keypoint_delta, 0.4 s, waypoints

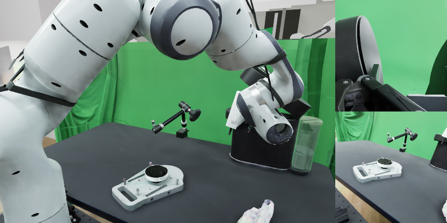R 344 218 885, 12 -1 99, 23 -97 -4, 84. Camera 505, 0 28 96, 100 0 0

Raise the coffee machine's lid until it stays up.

R501501491500498501503499499
